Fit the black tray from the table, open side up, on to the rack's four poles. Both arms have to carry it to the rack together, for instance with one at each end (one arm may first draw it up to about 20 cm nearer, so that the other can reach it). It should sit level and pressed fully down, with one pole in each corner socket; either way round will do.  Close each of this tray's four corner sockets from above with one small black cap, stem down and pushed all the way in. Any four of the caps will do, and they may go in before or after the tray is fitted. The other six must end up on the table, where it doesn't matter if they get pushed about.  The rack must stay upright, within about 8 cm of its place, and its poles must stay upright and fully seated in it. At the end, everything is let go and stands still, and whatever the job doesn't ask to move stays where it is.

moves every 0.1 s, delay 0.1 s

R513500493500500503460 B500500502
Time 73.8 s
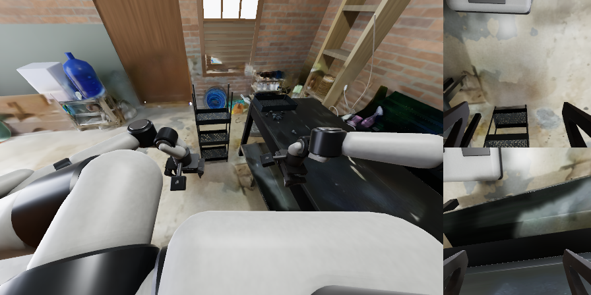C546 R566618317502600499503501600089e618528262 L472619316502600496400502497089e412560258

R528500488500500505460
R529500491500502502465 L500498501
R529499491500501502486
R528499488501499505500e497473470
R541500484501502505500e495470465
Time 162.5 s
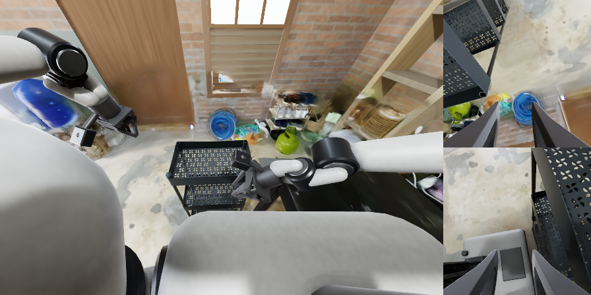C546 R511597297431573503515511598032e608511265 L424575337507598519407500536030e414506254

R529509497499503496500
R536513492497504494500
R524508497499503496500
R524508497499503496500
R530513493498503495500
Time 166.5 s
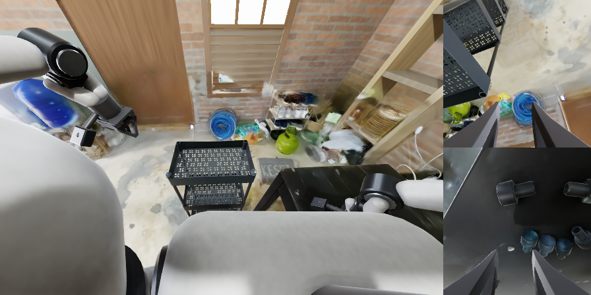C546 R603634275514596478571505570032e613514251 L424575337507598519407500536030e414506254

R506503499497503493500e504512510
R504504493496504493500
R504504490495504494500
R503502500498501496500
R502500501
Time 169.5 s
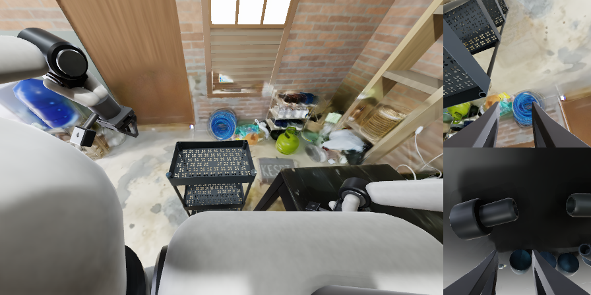C546 R606644274524593471576500566032e614526262 L424575337507598519407500536030e414506254

R500500500500500500468
R500500500500500500482
R500500501500500500482
R500500501500500500482
R500485501
R499471501
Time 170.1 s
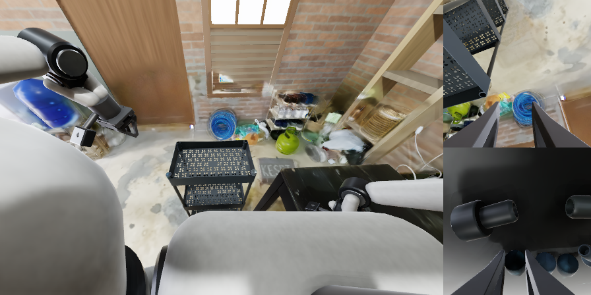C546 R606643274524593472576500566019e614525261 L424575337507598519407500536030e414506254

R491469511502498504490
R484476517503496508490
R481481519503495509490
R479489521503495510490
R477496523504495510490
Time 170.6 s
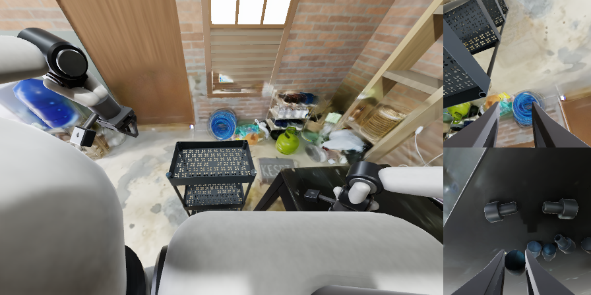C546 R599632283514596478571505570019e613517257 L424575337507598519407500536030e414506254

R475499525504494511490
R472498529504493512490
R473498529504494512490
R476499526504494510490
R479499525504494510490
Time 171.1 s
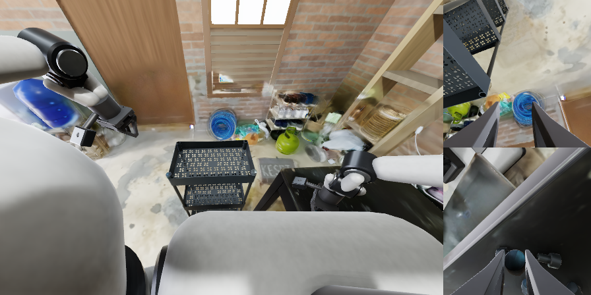C546 R585632297497599486562513578019e613517260 L424575337507598519407500536030e414506254

R477498526504494511490
R480497524504495510490
R479496522504494511490
R478495523504494512490
R482495521504495509490
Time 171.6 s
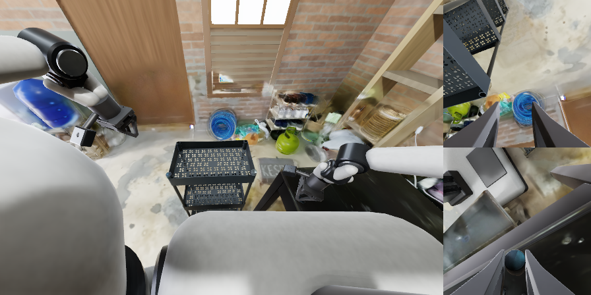C546 R574630310478597494550517585019e612518263 L424575337507598519407500536030e414506254

R482495520503494510490
R478493521503493512490
R484493518504495509490
R483493516504494510490
R480491519503493513490
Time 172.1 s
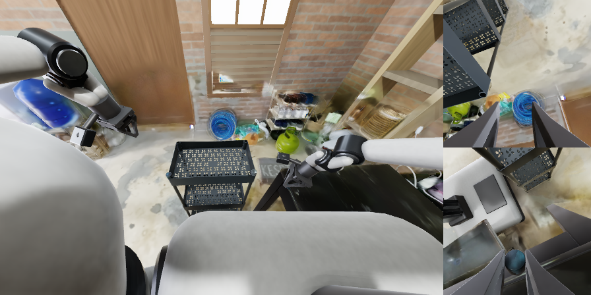C546 R565626320462593498540518590019e612519265 L424575337507598519407500536030e414506254

R486492517503495509490
R485491515503494510490
R481489517504492513490
R488492513503495509490
R487490512503494509490
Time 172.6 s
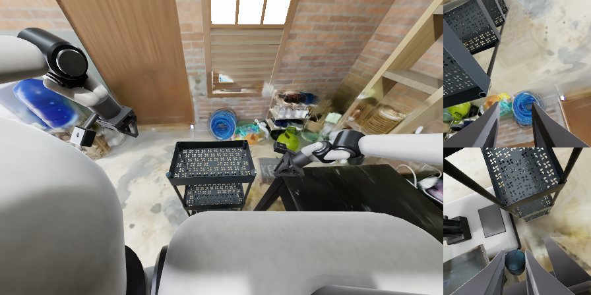C546 R556621330444583501527517595019e612522268 L424575337507598519407500536030e414506254

R483487514504492513490
R479481522506492515490
R477479523505492515490
R473475525504491515490
R470471528505491515490e497519517
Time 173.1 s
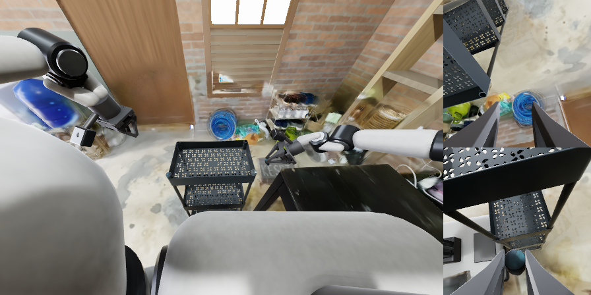C546 R546611341426568500511512599018e611527273 L424575337507598519407500536030e414506254

R468468530505491516490e495521519
R469471528504491516490
R470473527504491515490
R467470528505491515490
R479481516503494509490
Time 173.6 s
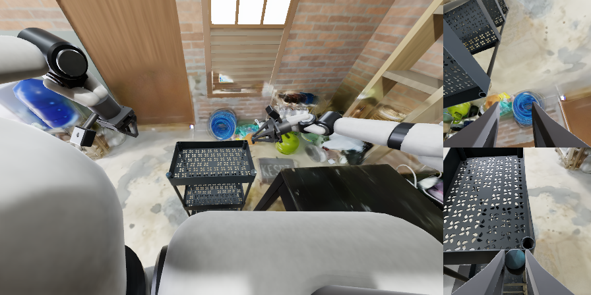C546 R531594358411545494495502600018e608536283 L424575337507598519407500536030e414506254

R491496502500497503490
R500505495
R502504496
R502503497
R502503497
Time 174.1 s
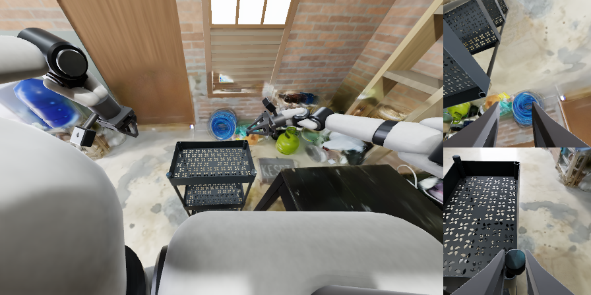C546 R527590361409540492491499600018e605539287 L424575337507598519407500536030e414506254

R501502498
R501501498
hold
hold
hold
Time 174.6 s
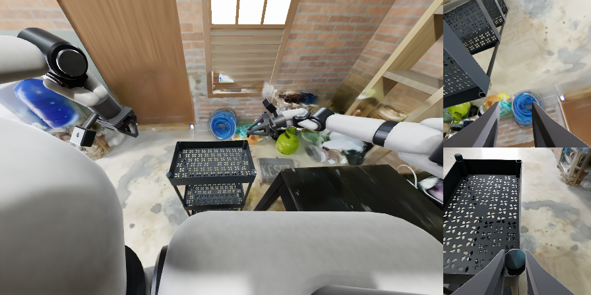C546 R527591361409540492491500600018e605539287 L424575337507598519407500536030e414506254

hold
R496502498
R494504498
R494504498
R494503499
R494504499
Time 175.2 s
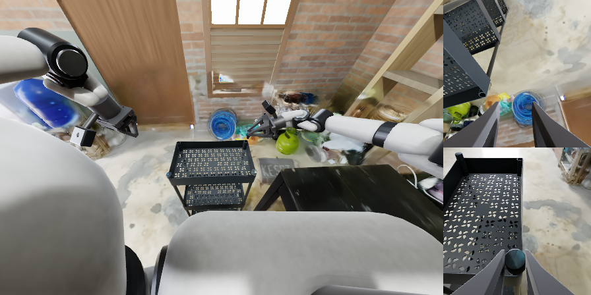C546 R527592360409540491491501600018e605539287 L424575337507598519407500536030e414506254

R496505500
R496506501
R497505501
R498503502
R500502502
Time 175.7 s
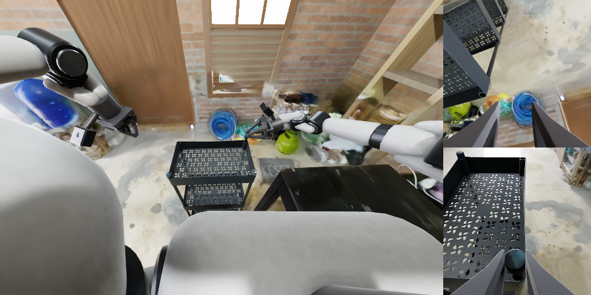C546 R525594359409540490490500599018e605541287 L424575337507598519407500536030e414506254

R500502503
R500502502
R500501502
hold
hold
hold
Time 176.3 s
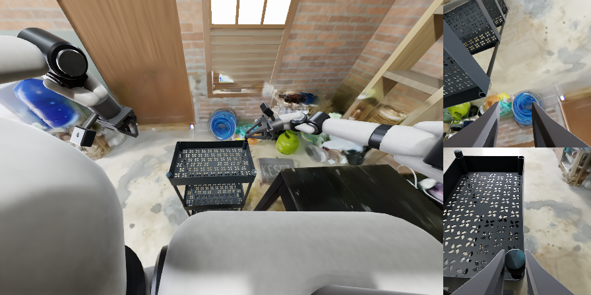C546 R525595360409540491490500600018e604541287 L424575337507598519407500536030e414506254

R499501501
R499503501
R500507501
R500509501
R501509500
R500507500
R500506501
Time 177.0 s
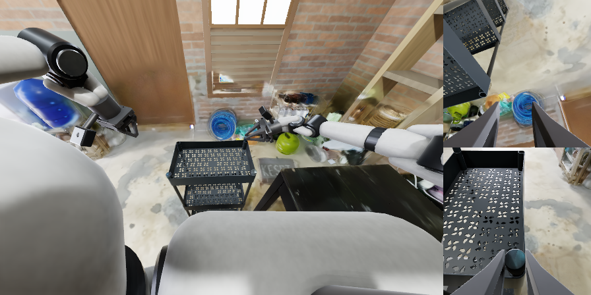C546 R525598359409540491490500600018e604543288 L424575337507598519407500536030e414506254

R500506501
R500505501
R501505501
R501507501
R502507500
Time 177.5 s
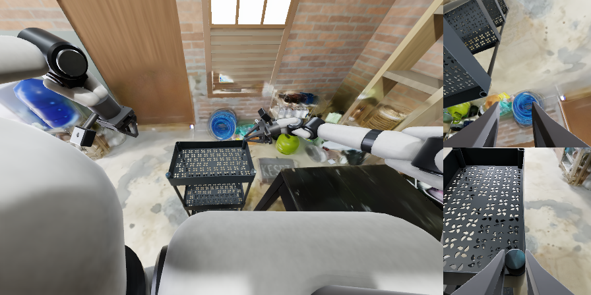C546 R525600360409539491490499599018e603544288 L424575337507598519407500536030e414506254

R502506499
R503506499
R503505499
R503505499
R503505499
R502505499
R502504499
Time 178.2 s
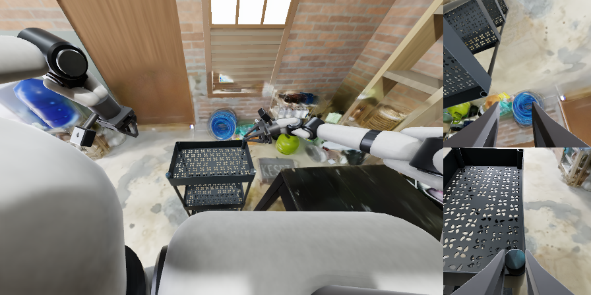C546 R524600360408539491490499599018e603545288 L424575337507598519407500536030e414506254

R502504499
R502504499499501499520
R502504499499500499520
R502504499499500499517
hold
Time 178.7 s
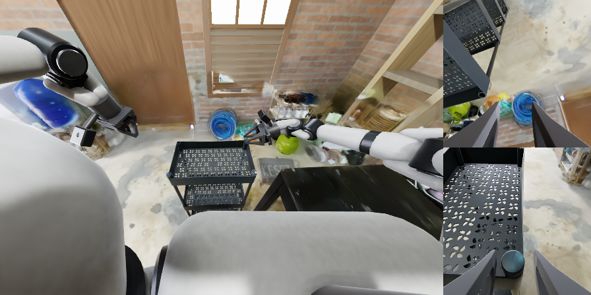C546 R525602360409540492490499600035e603545288 L424575337507598519407500536030e414506254

R499497501
R499497500
R499498500
R502485498
R503470496
R511470487503498498500
R519479479505497495500
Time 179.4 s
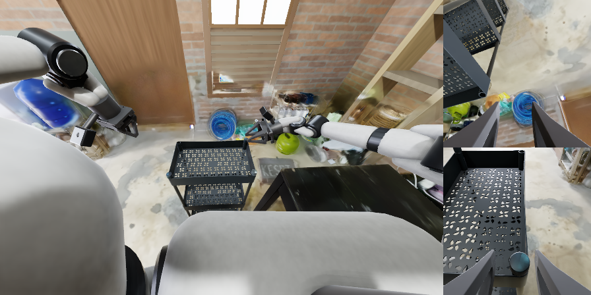C546 R527594358409541491490499599036e606540285 L424575337507598519407500536030e414506254

R524487473504497494500
R524496472505496493500
R523501473506496493500
R522504473506496494500
R513502484504498497500
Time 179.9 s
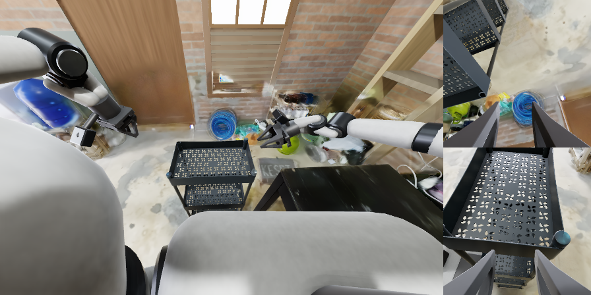C546 R539594343416553488483495598036e612529275 L424575337507598519407500536030e414506254

R512505486504498496500
R514509480505496495500
R519514473505495494500
R514508485504498496500
R512507485504497496500
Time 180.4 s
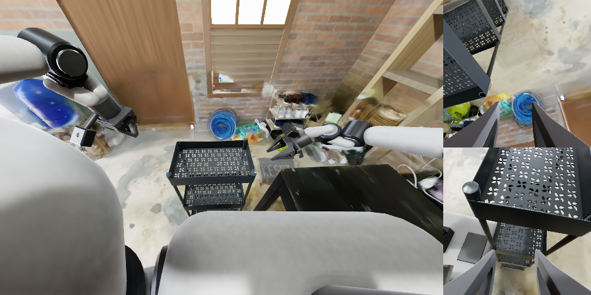C546 R546600335421560488478492597036e614525269 L424575337507598519407500536030e414506254

R514510479506495495500
R518514473505495494500
R512507484504498496500
R511507484504497496500
R514510479506495494500
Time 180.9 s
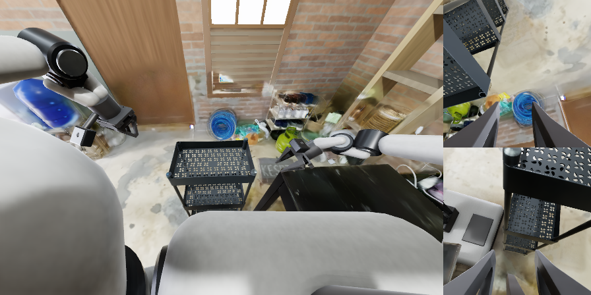C546 R554606325429569488471487595036e615521262 L424575337507598519407500536030e414506254

R519514473506495493500
R511506484504497496500
R510506485504497496500
R513510480506495493500
R518513473506494492500
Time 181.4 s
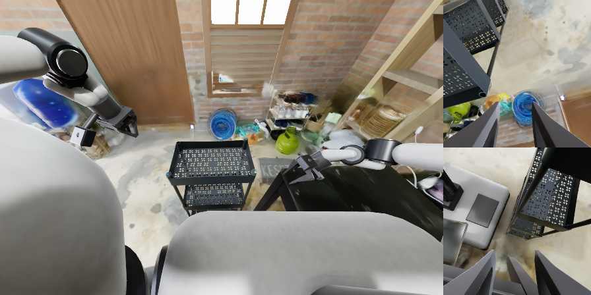C546 R563613314440579489463484591036e615518257 L424575337507598519407500536030e414506254

R511506485504496496500
R510505486505496495500
R513510480507494493500
R516512476506494492500
R518512478507495491500
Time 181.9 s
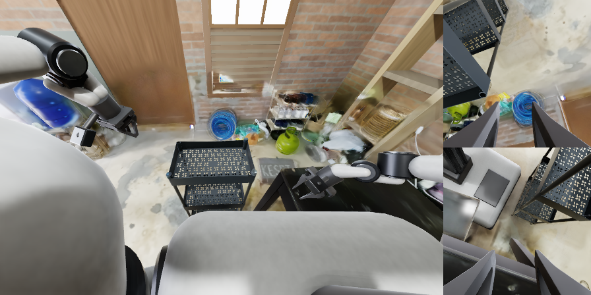C546 R571619305450586491453482587036e615515251 L424575337507598519407500536030e414506254

R517512477508494490500
R513509482506495492500
R514509483507495491500
R517512481509493488500
R510508484505495492500
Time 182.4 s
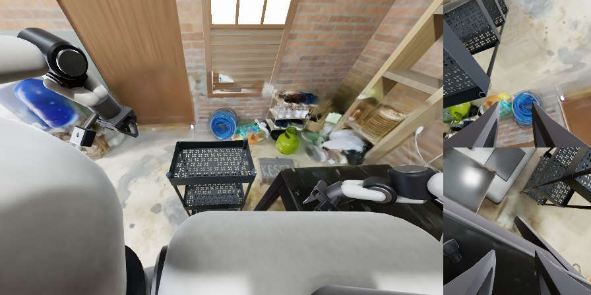C546 R580626294468595498441481579036e614511244 L424575337507598519407500536030e414506254

R509505488506495492500
R511507488509493489500
R507506487505496493500
R507504491505496493500
R508505493507494491500
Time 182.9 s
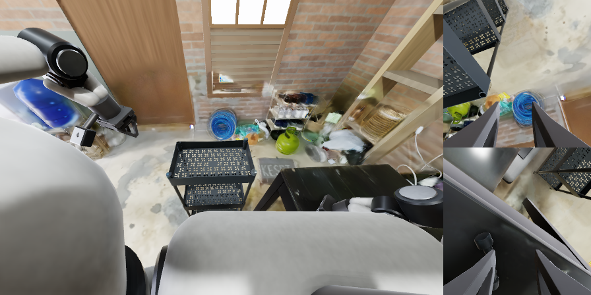C546 R587630287486599507430485570036e612509238 L424575337507598519407500536030e414506254

R503505489505495493500
R503503494507494491500
R503502495509493489500
R500501495505495493500
R502501498505496493500
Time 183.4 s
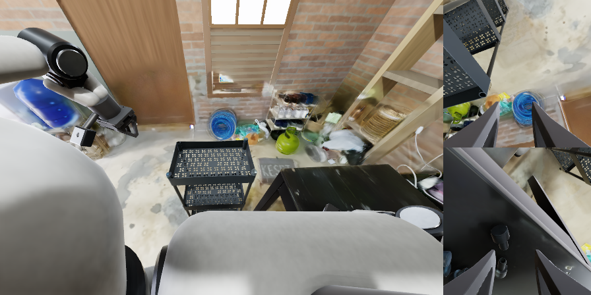C546 R589633282501598517422490561036e611508235 L424575337507598519407500536030e414506254

R503501499506495491500
R499503493504495492500
R500502497505495492500
R501502497505495492500
R499502496504495493500
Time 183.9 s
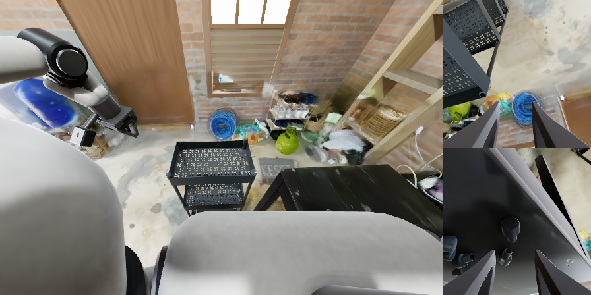C546 R592634282515595529416496554036e610509235 L424575337507598519407500536030e414506254

R499502497503496494500
R498502498501498497500
R498501499
hold
hold
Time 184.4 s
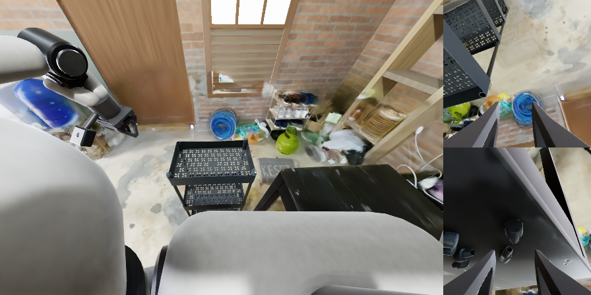C546 R592634281518593533414499551036e611510236 L424575337507598519407500536030e414506254

R499508498
R499514498
R499516497
R500513496
R499510497
R500509498
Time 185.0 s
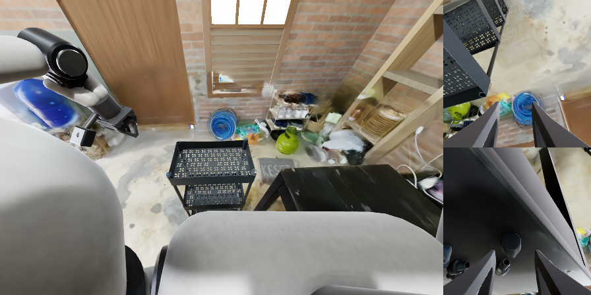C546 R591639281518593533414499550036e613514241 L424575337507598519407500536031e414506254

R500508498
R501507498
R501506499500499500500
R501506499
R501505500
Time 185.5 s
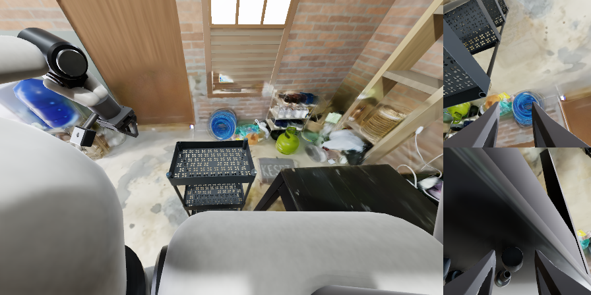C546 R592643280518593532413500550036e614517245 L424575337507598519407500536031e414506254

R500502501
hold
hold
hold
R500500500500500500463
R500500500500500500463
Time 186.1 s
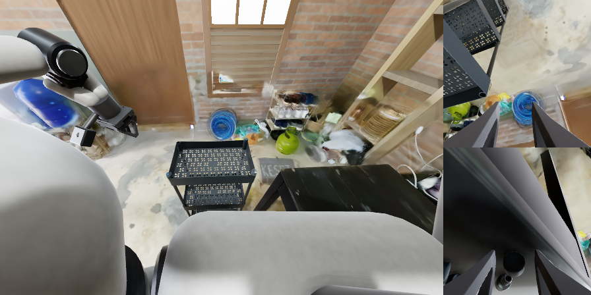C546 R591643280518593532413500550029e614518245 L424575337507598519407500536031e414506254

R501500500500500500478
R500500500500500500482
R500500500500500500482
R500500500500500500482
R499485501
R499470501
R490454507498501503490
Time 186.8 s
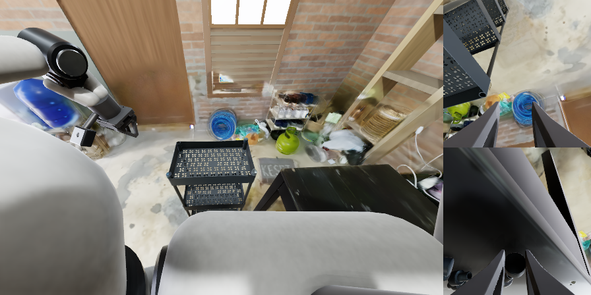C546 R592640280518593532413500550019e613515242 L424575337507598519407500536031e414506254

R483448511496503505490
R476448520496504505490
R472453521496503504490
R467456519495502505490
R466456519494502506490
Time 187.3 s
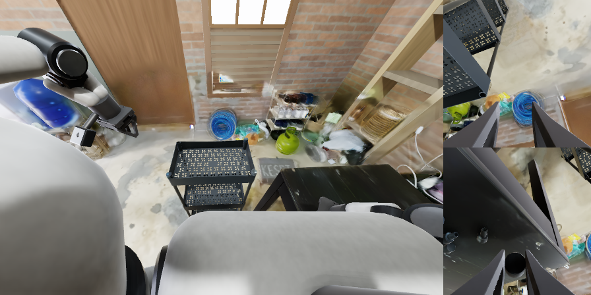C546 R580617286510597523416496554019e605503224 L424575337507598519407500536031e414506254

R465457522495502505490
R461458526496500505490
R464467524497499504490
R469476520498499503490
R471482515497500503490
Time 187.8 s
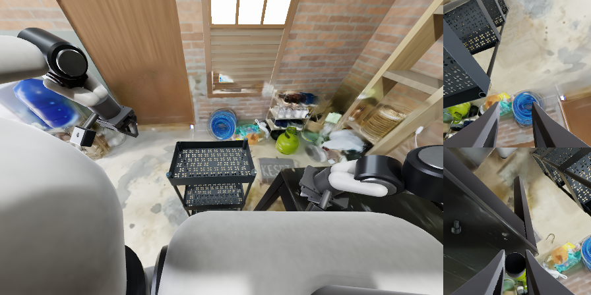C546 R562599296501599513419493558019e607505225 L424575337507598519407500536031e414506254

R480487510
R479490510497499502490
R473490513496501503490
R468488518496500503490
R480496508496500502490e495493528
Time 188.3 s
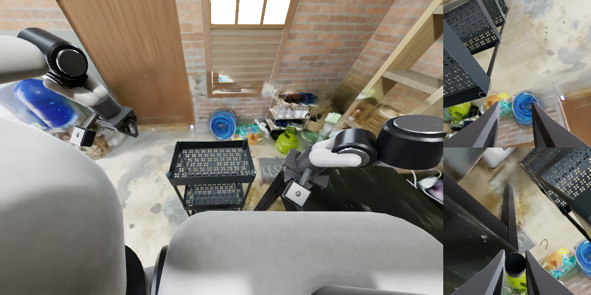C546 R549592304495599509420491560019e609504239 L424575337507598519407500536031e414506254

R480498510497500502490e491491528
R473493518498500502490
R465491522498499504490
R477498509497500503490
R479502510497501503490
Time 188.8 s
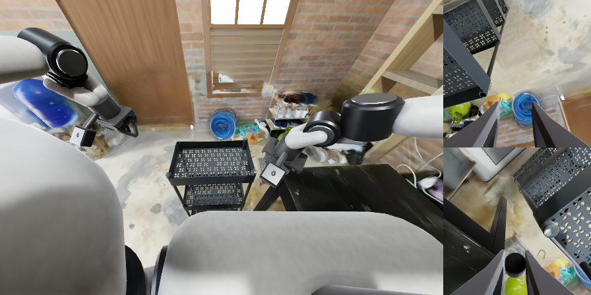C545 R536586311490599502422491562019e605499257 L424572338507598519407500537031e413503256

R472501515496501504490e486498534
R466501519496501505490e483500540
R477500511
R476500511497500503490
R472501514495501504490
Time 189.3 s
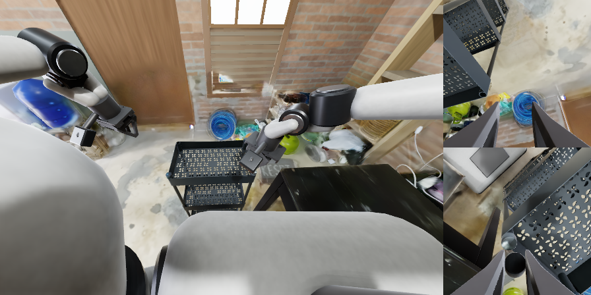C545 R523587318483598496425490565019e599501273 L424572338507598519407500537031e413503256

R467501518495501505490
R477503508496500503490
R478503509496501503490
R473502514495502504490
R468501518495502505490
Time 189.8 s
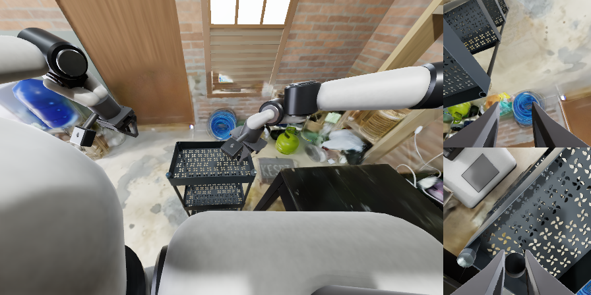C545 R509587327475596491428488568019e594506285 L424572338507598519407500537031e413503256

R478503507495500503490
R478503507495500503490
R473502513494501505490
R467501517494502506490
R478502507495501503490
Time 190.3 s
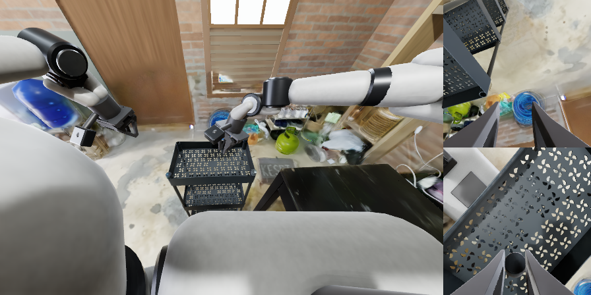C545 R496587335466593484431487571019e587514296 L424572338507598519407500537031e413503256

R477502506494500504490
R472501512493501505490
R467502516493502507490
R476502505495500505490
R476501506494500505490
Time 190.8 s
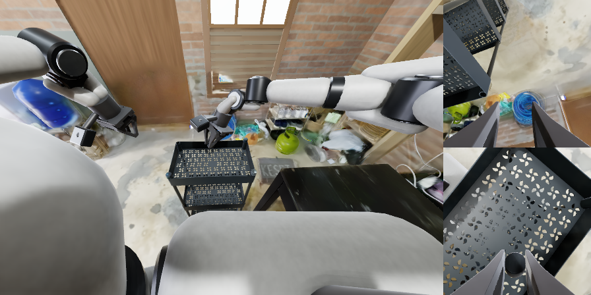C545 R484588341458588478435488575019e578523304 L424572338507598519407500537031e413503256

R472500512492501507490
R466500515492502509490
R476502504494500506490
R475500505493500507490
R470499512490501509490
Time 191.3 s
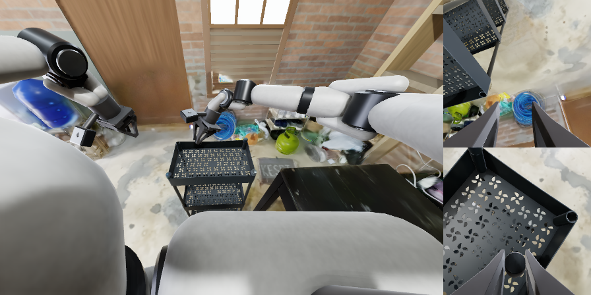C545 R472588347448580471440489579019e570531309 L424572338507598519407500537031e413503256

R472500512491502509490
R474502505491501509490
R477499505491501510490
R481499506492502509490
R486501502494500506490
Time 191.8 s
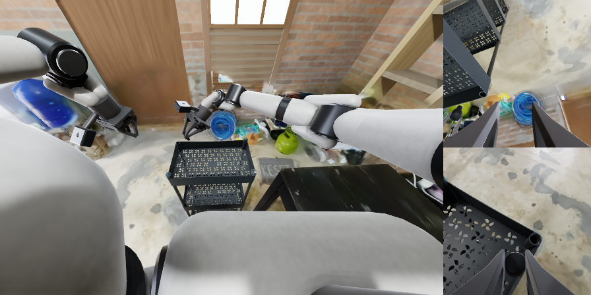C545 R460588355433565464447492584019e560541312 L424572338507598519407500537031e413503256

R488499500493501507490
R489497501492502509490
R491499501492502509490
R496501500495500505490
R495499499496500505490
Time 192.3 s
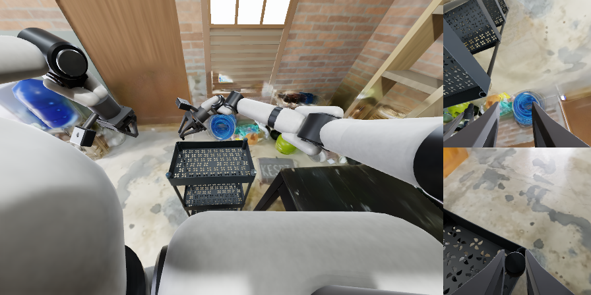C545 R456589357425553460451496587019e556546312 L424572338507598519407500537031e413503256

R494497500495500506490
R494498500494501507490
R495500499494501506490
R494499500495501506490
R496498500497500504490
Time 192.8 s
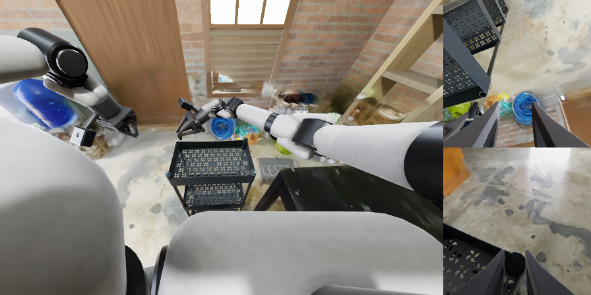C545 R453588358419542458454499589019e554550311 L424572338507598519407500537031e413503256

R498498498
R499498498
R500498498
R500498498
R500498498
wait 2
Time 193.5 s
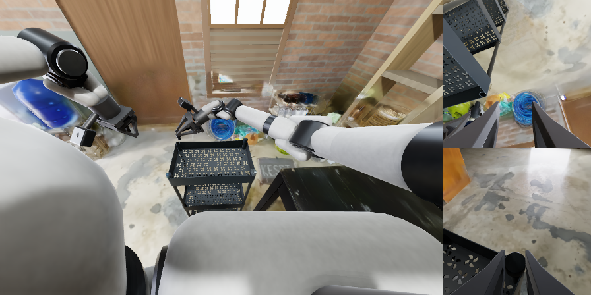C545 R452588357419540458454500589019e552551311 L424572338507598519407500537031e413503256

hold
R496501499
R493503498
R492503497
R494504498
R496504499
R498506499
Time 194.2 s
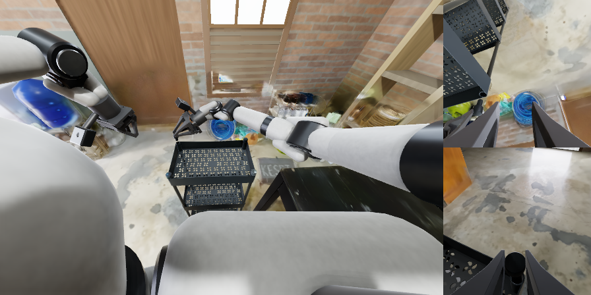C545 R450588356419538456453500588019e551552311 L424572338507598519407500537031e413503256

R499507500
R499509501
R499508501
R499505501
R499502501
